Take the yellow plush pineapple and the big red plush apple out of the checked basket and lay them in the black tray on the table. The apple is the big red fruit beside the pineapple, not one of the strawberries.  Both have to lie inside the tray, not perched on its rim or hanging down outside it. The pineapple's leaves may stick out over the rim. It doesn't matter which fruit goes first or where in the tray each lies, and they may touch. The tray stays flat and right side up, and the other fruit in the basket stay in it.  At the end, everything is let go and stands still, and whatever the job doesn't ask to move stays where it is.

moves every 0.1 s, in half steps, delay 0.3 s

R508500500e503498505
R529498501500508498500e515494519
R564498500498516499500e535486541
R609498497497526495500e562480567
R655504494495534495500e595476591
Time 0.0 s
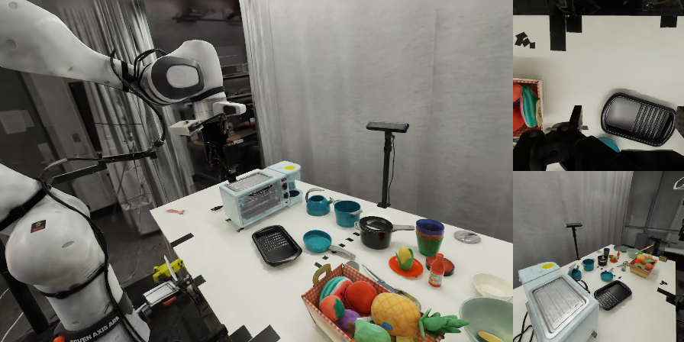C519 R465558401498600497442501581088e373469330

R695516488492542494500e630480607
R727532475491546496500e667488612
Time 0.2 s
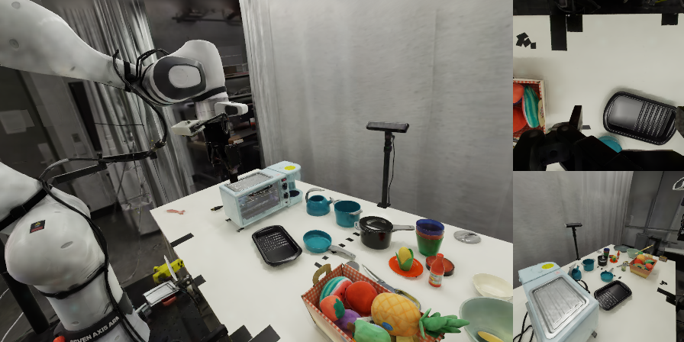C519 R472557400499600497447501585088e376468334

R750552459491552496500e698504605
R765574439491554498500e721524588
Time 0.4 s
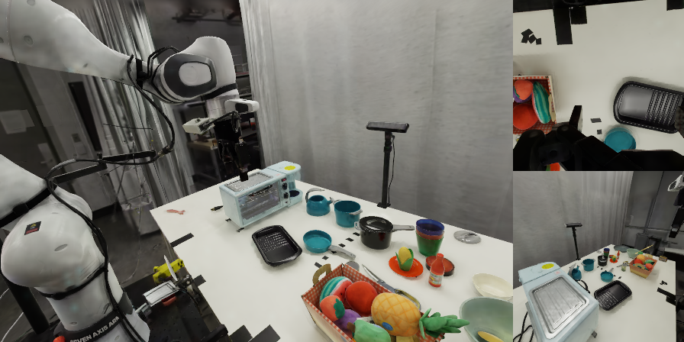C519 R480558399500600497453502588088e381466338

R699560454494540500500e672526561
R703574436494542500500e680544543
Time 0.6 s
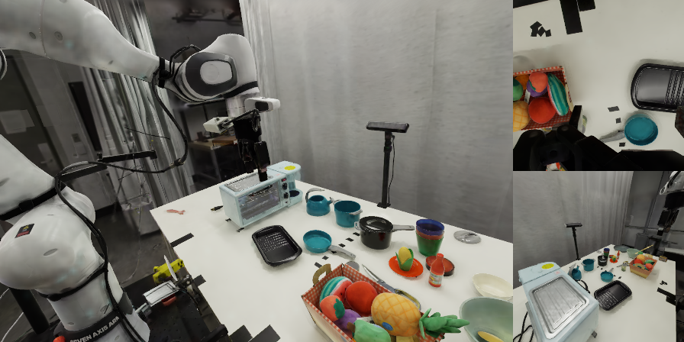C519 R500561395501600496467504594088e395466346

R707588412495546497500e683562522
R726606381499554496500e697582495
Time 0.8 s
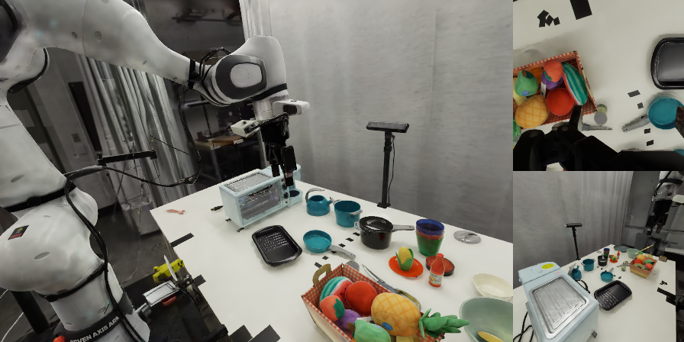C519 R513566391500600495476504597088e404467350

R674586404501540498500e654570488
R668604391504540499500e656586471
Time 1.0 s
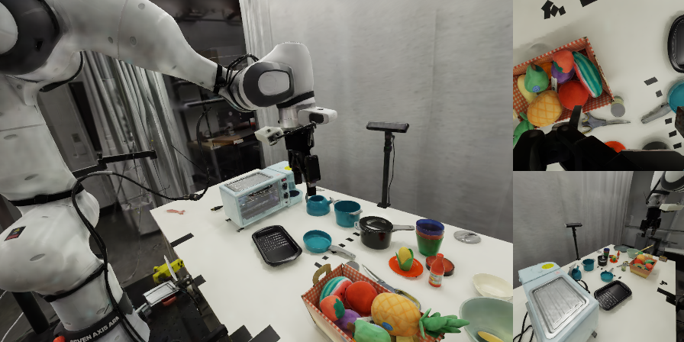C519 R525572385499600494486506599088e416470352

R658612384503542497500e646598457
R656620366505546497500e640610444
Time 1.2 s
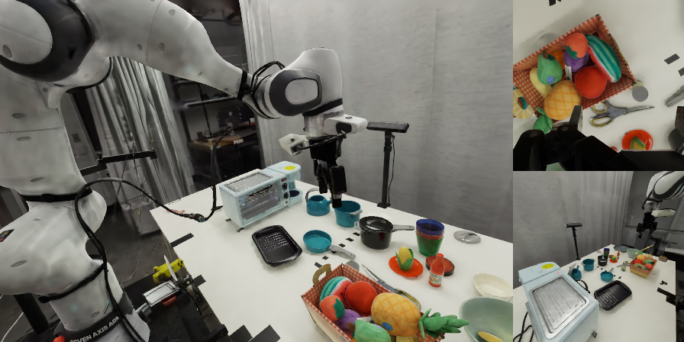C519 R541581373499600495500505600088e430476351

R643626354505546497500e630616434
R622620362505542497500e611612433
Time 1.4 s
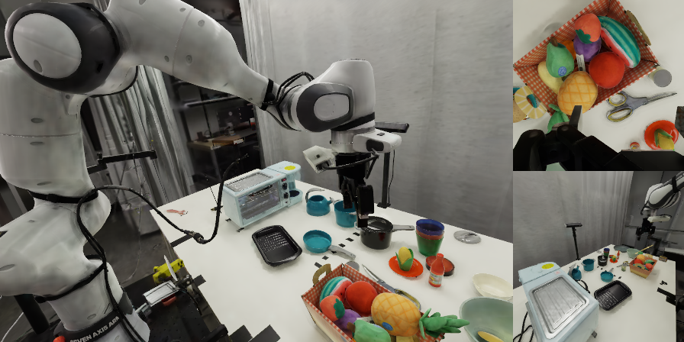C519 R548587367498600496508504600088e438480349

R596598389505534497500e584598440
R571564430503524497500e557572457
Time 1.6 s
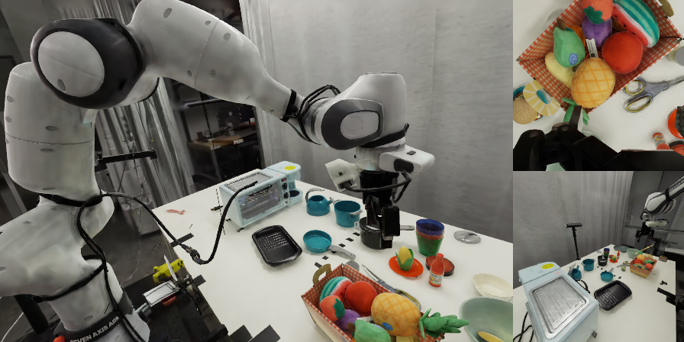C519 R559599352498600498522502598088e449489344

R550530469501516496500e533546477
R534506496499508496500
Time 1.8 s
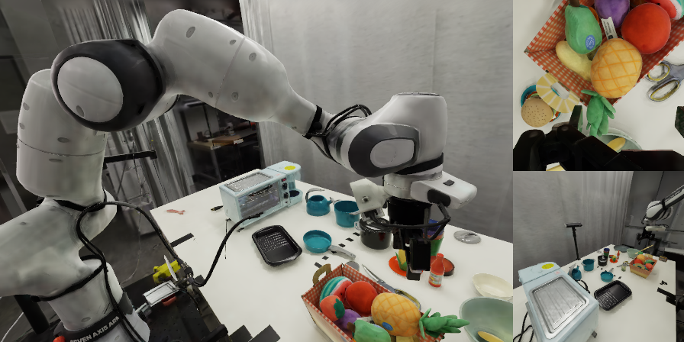C519 R564606344498600499528501596088e453494340

R524494504499504496500
R517492504
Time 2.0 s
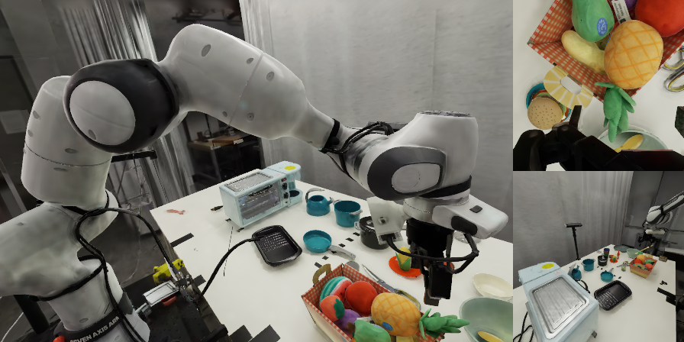C519 R567610340498600501533500595088e456498338

R514494498
R511498495
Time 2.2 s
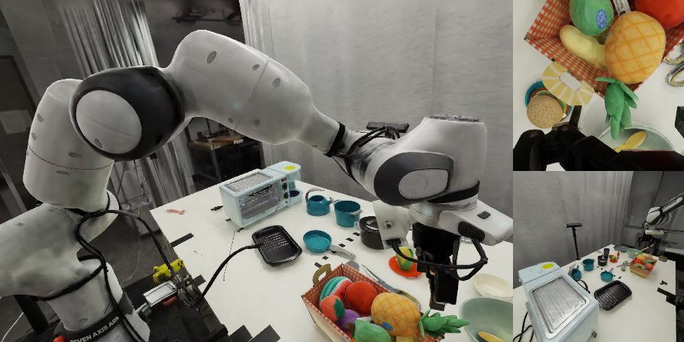C519 R568610341499600501533499594088e457499337

R507500496
R505502497
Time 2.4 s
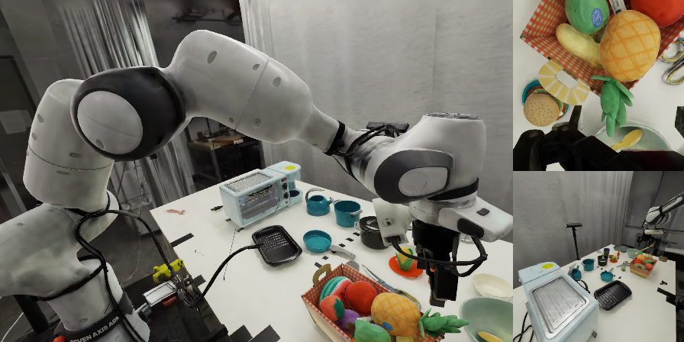C519 R569609341499600501533499594088e457499337

R501502498
hold
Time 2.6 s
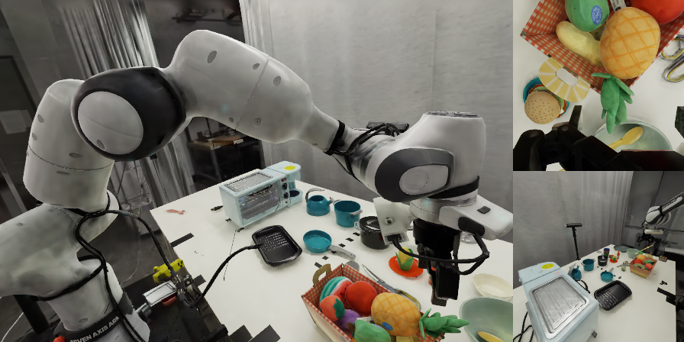C519 R569609341500600500534500594088e458499337

hold
hold
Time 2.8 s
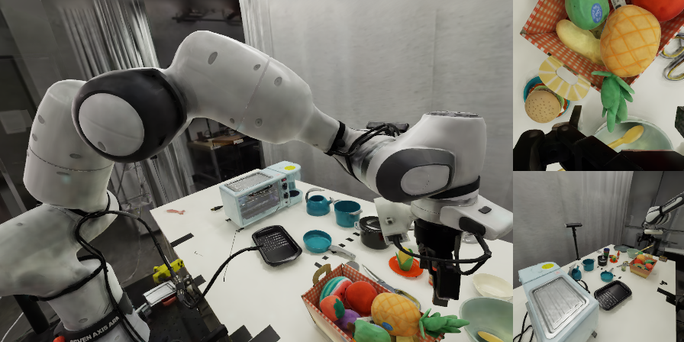C519 R570609340500600500534500594088e458500337

hold
hold
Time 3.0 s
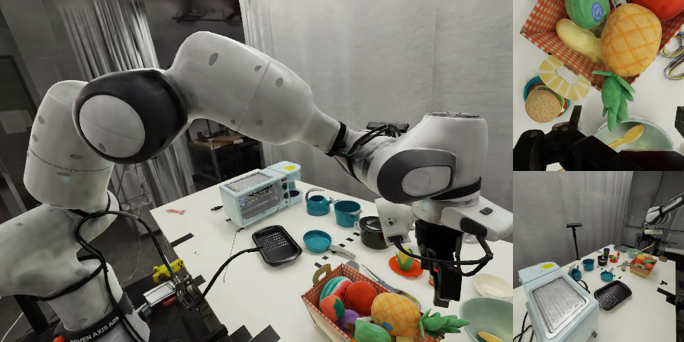C519 R570610340500600500534500594088e458500337

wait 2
R507510496500500500474
R519520493500500500474
R530544488500498500477
R537564484500496500486
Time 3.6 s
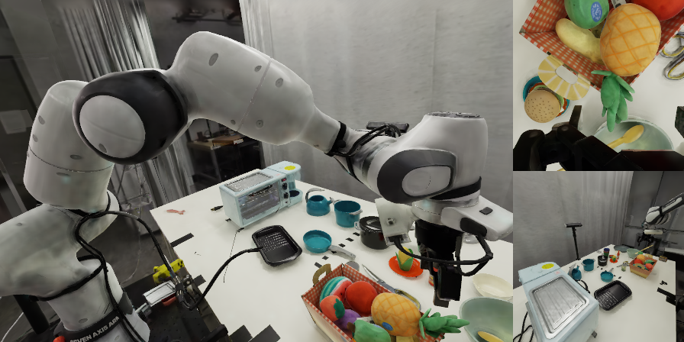C519 R570610340500600500534500594085e458500337

R537580484500494500495
R535586485500492500500
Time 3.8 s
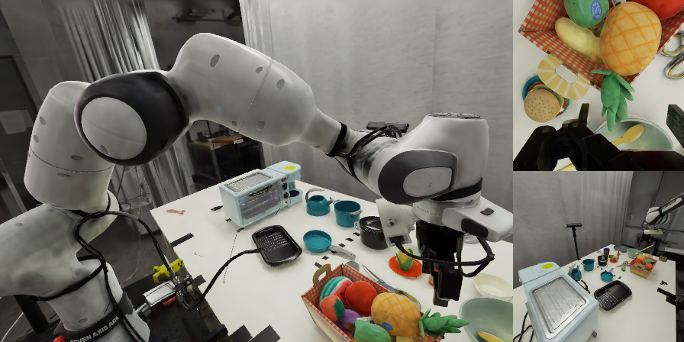C519 R571611340500600500534500594066e459502337

R532580488500492500500
R531572490500492498500
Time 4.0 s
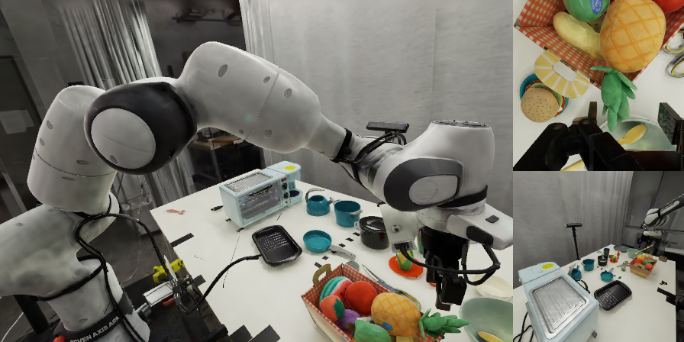C519 R573616339499600500535500594061e461506336

R525558494499494496500
R521546495499494494500
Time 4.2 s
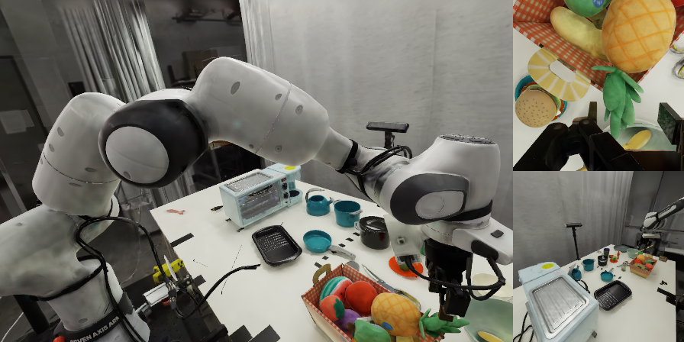C519 R574622338498600500534500594061e464510336

R514532497499494494500
R506522499499494494500
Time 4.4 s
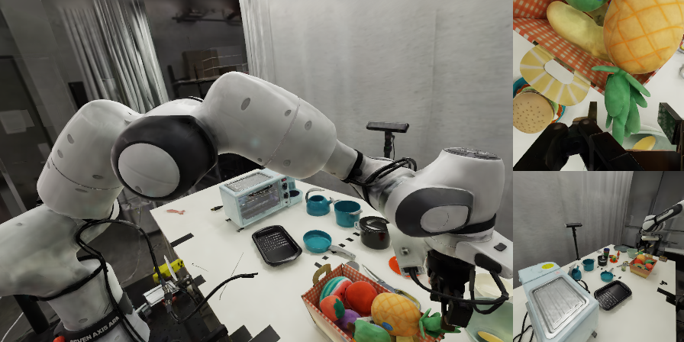C519 R575627338497600501534500594061e466514335

R505512497499494496500
R505506497499494496500
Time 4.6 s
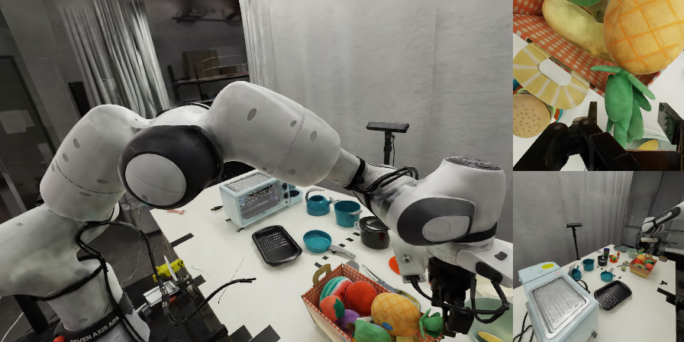C519 R575631338498600501534500594061e466516335

R505504497499494496460
R505504497499494496460
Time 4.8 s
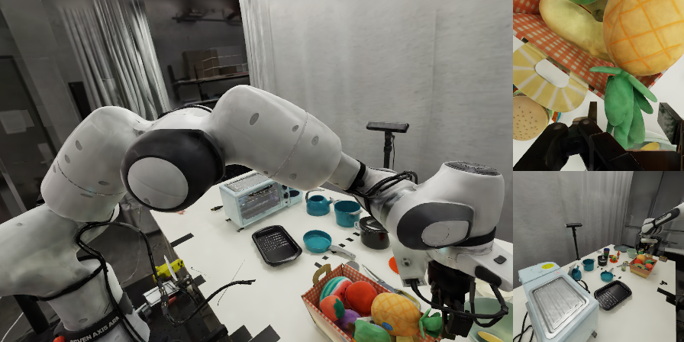C519 R575631338498600501534500594061e467516335

R505504497499494496460
R505504497499494496460
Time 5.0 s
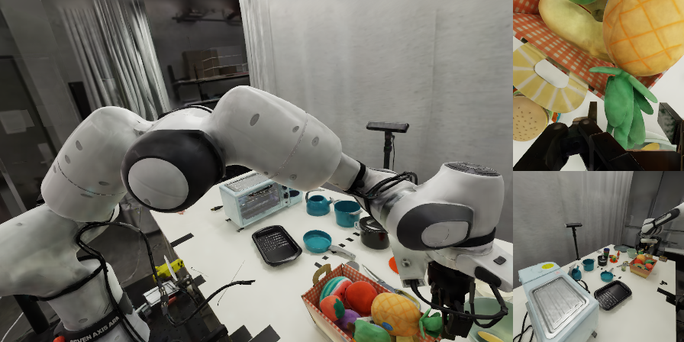C519 R575631338498600501534500594053e467517335

R503504497499494496460
R502504500498496499469
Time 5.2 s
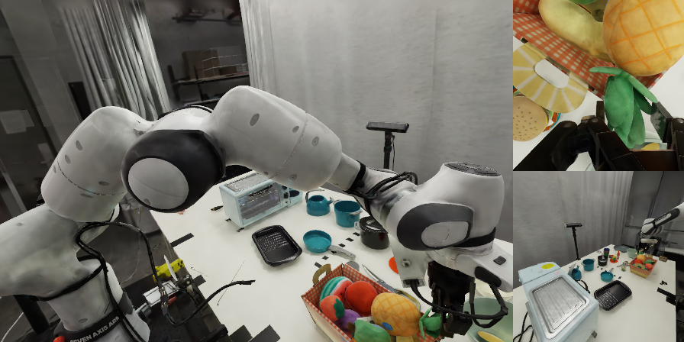C519 R575631338498600501533500594035e467517335

R499504502500498498476
R497502505500498500477
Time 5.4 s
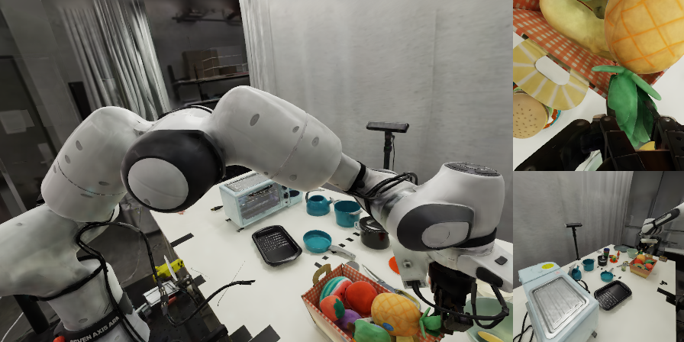C519 R576631337499600501532500595024e467517335

R497502503500500500477
R497500503500500500477
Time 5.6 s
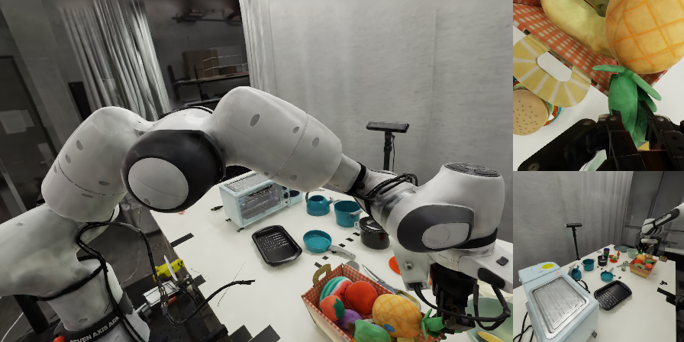C519 R576632337499600500531500595022e467517335

R496500501
R496498501
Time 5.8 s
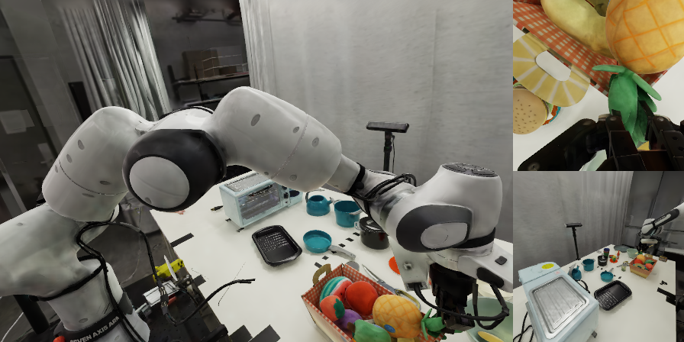C519 R576632337500600500531500595022e467517336

R496498501
R496498501
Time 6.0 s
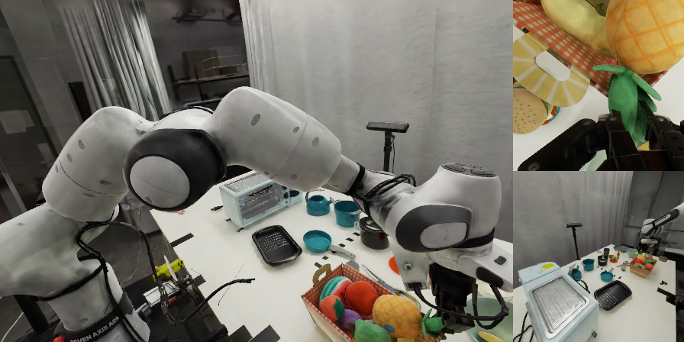C519 R576632337500600499531501595022e467517336

R488484503
R480472503
R476434502
R474400503
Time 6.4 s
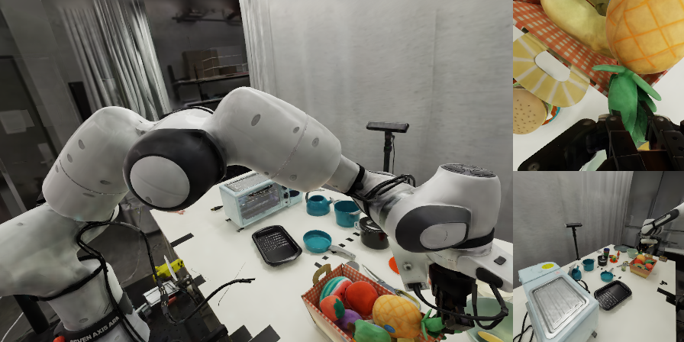C519 R576632337500600499531501595022e467516336

R466372513502502501490
R454358524501504504490
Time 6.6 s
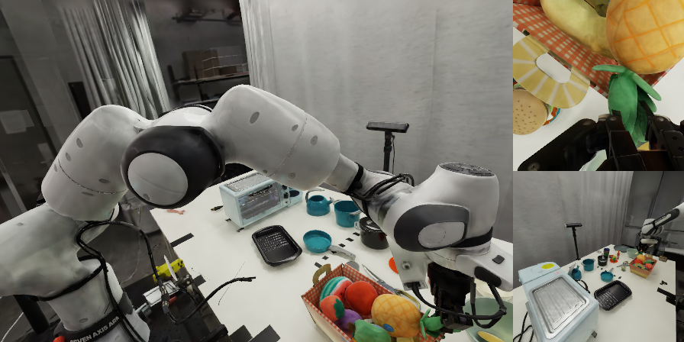C519 R575631338500600499531501595022e466514336

R442382541501508506490
R436410557501510506490
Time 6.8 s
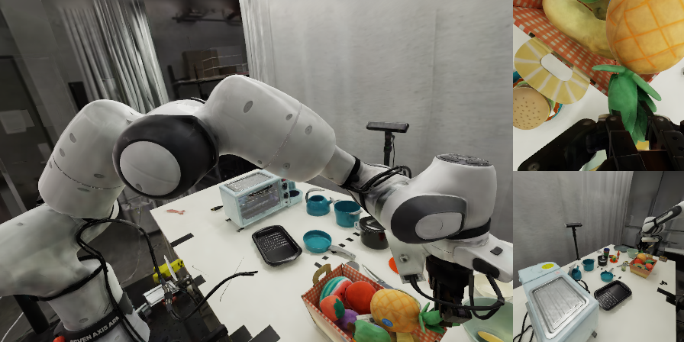C519 R575621338502600500531500595022e463508337

R433448569501516506490
R432476575500518506490
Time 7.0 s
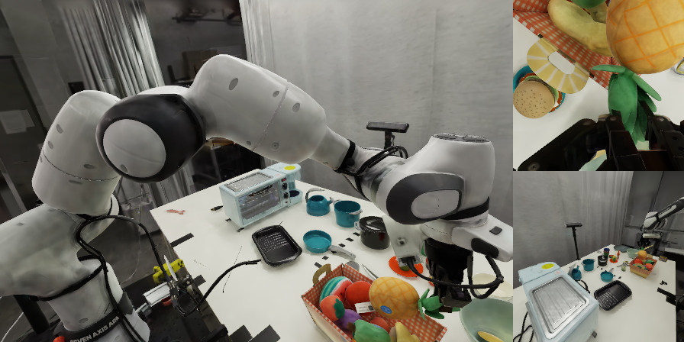C519 R573614340502600500531499595022e460504337

R432490575500520506490
R434494573501522504490
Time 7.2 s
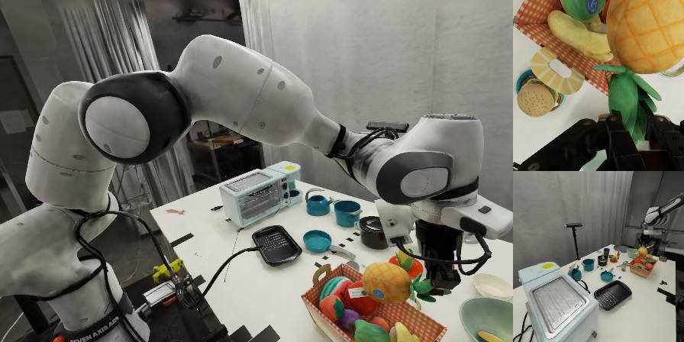C519 R570609344502600500533499594022e457499339

R434492573500522502490
R433490571500522500490
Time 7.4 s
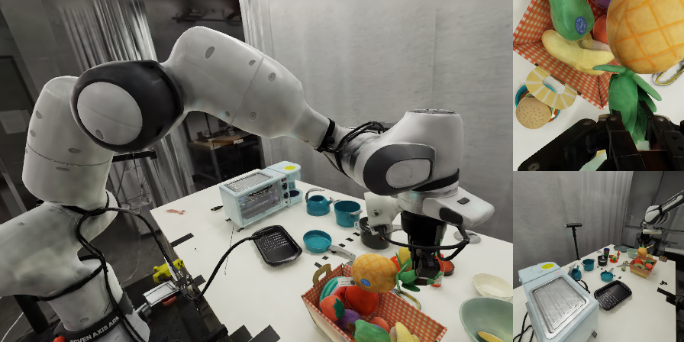C519 R565609350500600500537500593022e455496341

R431486571500522498490
R429486572500522498490
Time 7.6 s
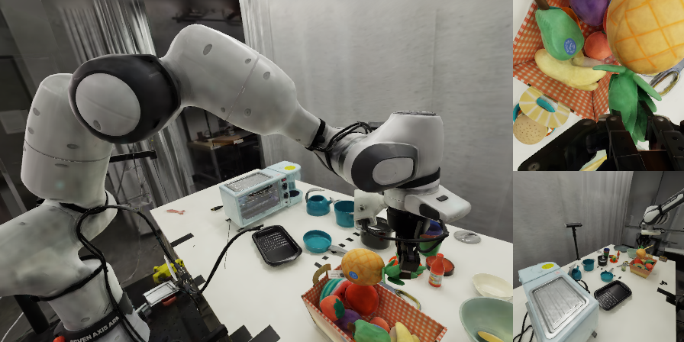C519 R561610355499600500541500591022e453493343

R430486573500522498490
R430486573500522500490
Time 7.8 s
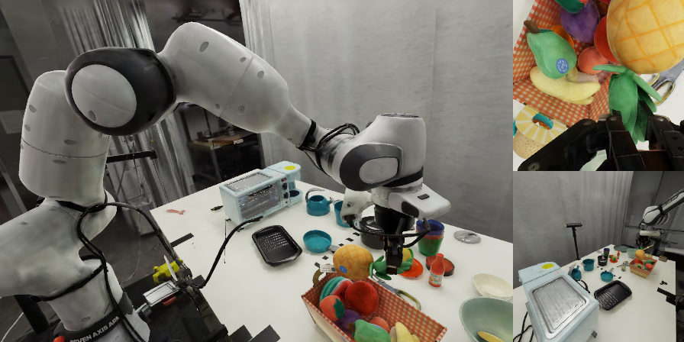C519 R557610360499600500545500589022e451491344

R432486573500522500490
R434486573500522500490
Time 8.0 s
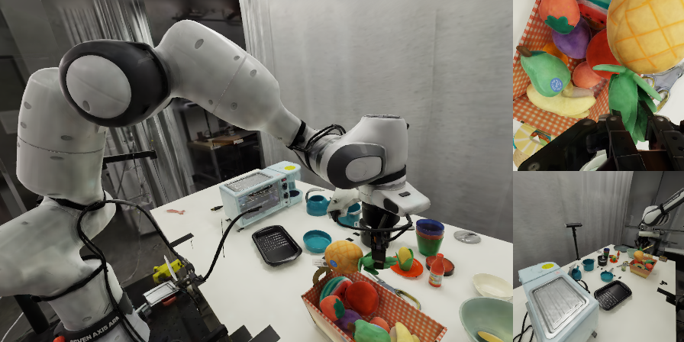C519 R552610365499600500549500587022e448488346

R434486573501522498490
R434486573501522498490
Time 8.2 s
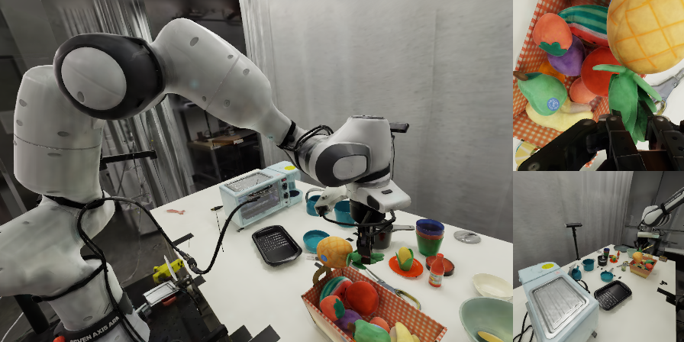C519 R547610370499600500553501585022e446486348

R434488574500522498490
R434486574500522498490
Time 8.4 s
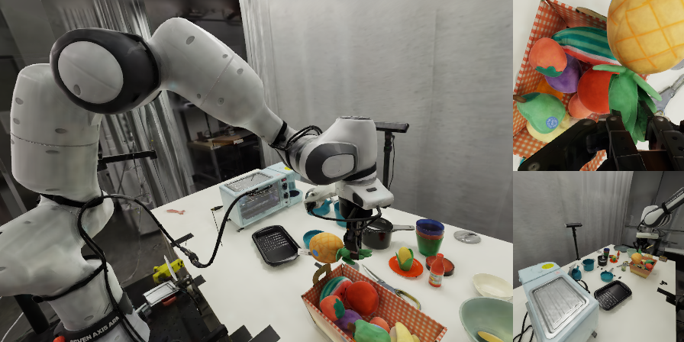C519 R542611375499600500557501582022e443484350

R437486576500520498490
R437486576500520498490
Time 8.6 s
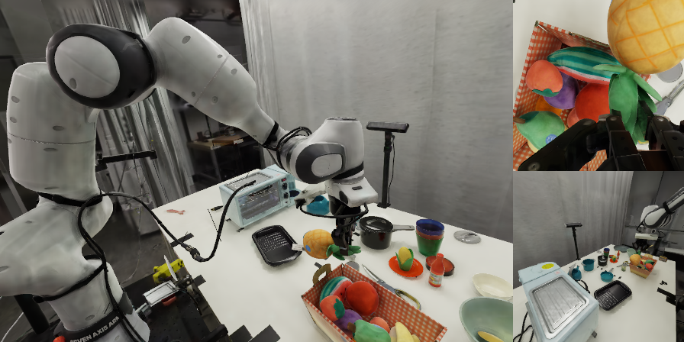C519 R537611380499600500561501579022e441482351

R436486574500520498490
R438488573500522498490
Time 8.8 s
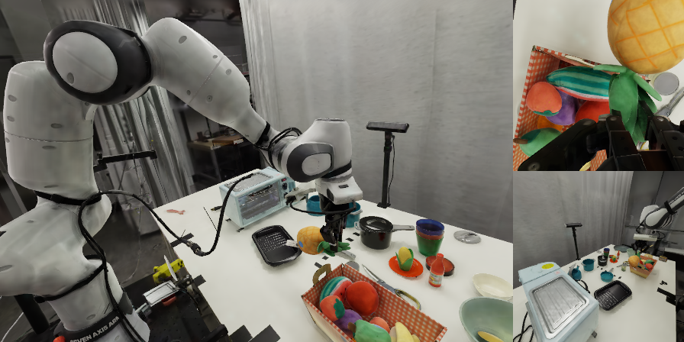C519 R531611387499600500565501576022e438481353

R439488575501522498490
R439488575502522500490
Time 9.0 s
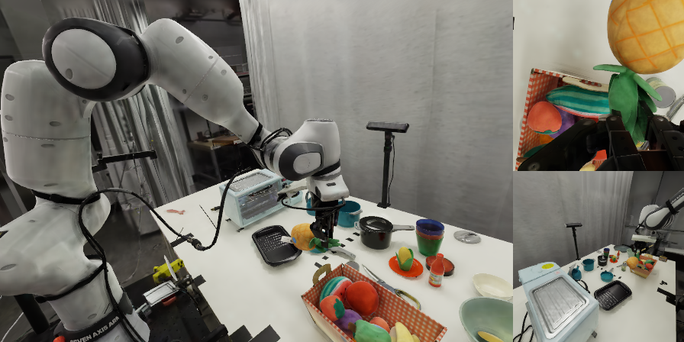C519 R528611390499600500567501574022e436480355

R439488575502520500490
R441488575500520498490
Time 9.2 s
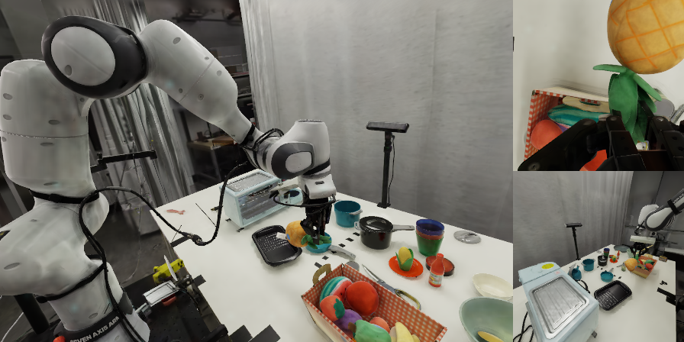C519 R523612395499600500571501571022e434479356

R443492576500520498490
R447498575500520498490
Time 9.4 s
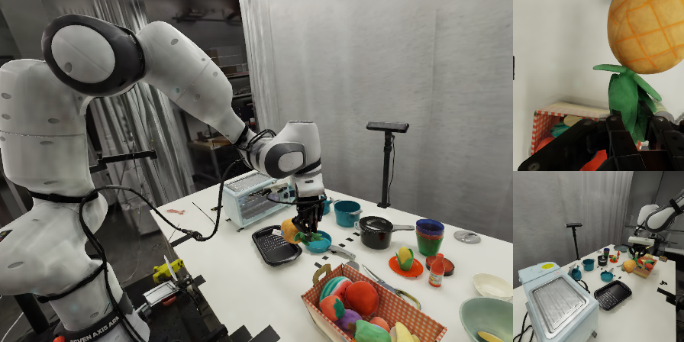C519 R517612402499600500575501566022e432478358

R450510572500520498490
R456522569500518498490
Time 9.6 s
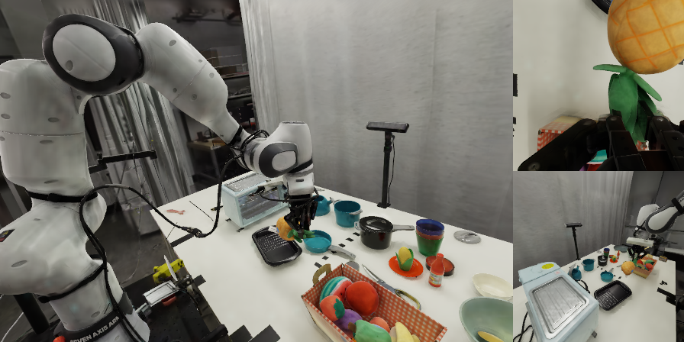C519 R513613407499600500578501563021e431477359

R463538559500514498490
R472548551500512498490
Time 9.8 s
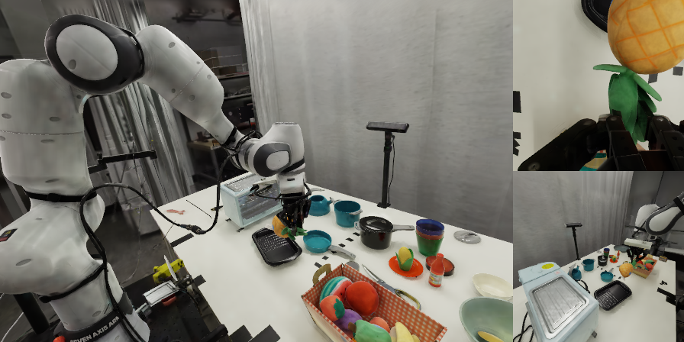C519 R508614412499600500580501559021e430477361

R485548539500508498490
R497548530
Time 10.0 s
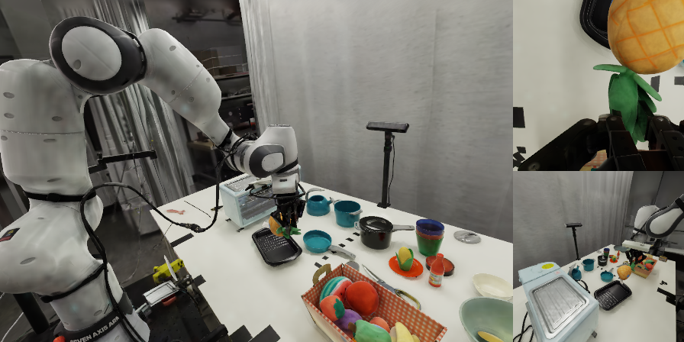C519 R505616415499600500582501557021e430477362

R506542523
R509536520
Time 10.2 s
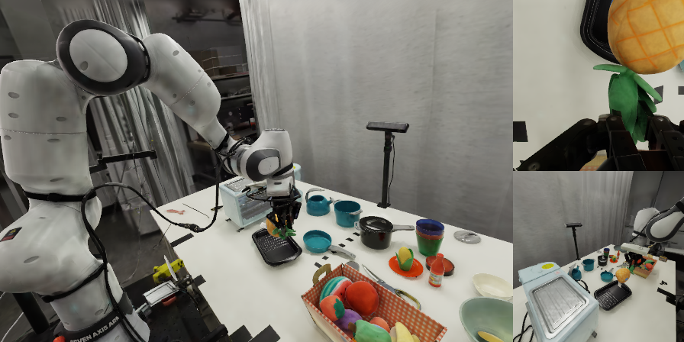C519 R502619417499600501583501555021e431478363

R511530518
R511524518
